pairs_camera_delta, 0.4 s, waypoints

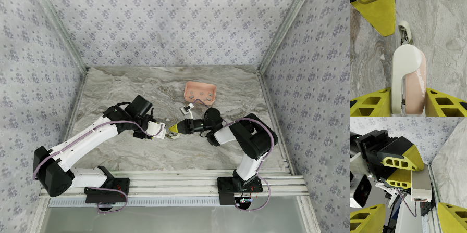R -12 56 850, -99 13 -10, -9 8 99, 55. L -98 61 852, 38 26 89, -26 95 -16, 30. Camera 948, 0 -50 -86

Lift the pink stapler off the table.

R: position x=+0 y=+0 z=+0 rotation rx=-0.2 ry=+0.1 rz=-0.1 grip=+1 | L: position x=+1 y=-6 z=-10 rotation rx=+2.3 ry=+1.9 rz=-0.9 grip=-3
